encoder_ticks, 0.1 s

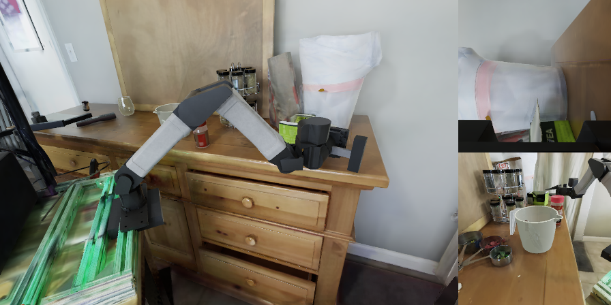R joints -21 140 91 49 -54 91, 588 -55 72, 84 54 0, -2 2 -100, 30. Camera 119 -593 355, 26 85 -46, 94 -33 -8
1804,3640,3085,2603,1432,3088,30

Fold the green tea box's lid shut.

1806,3651,3110,2575,1441,3083,30
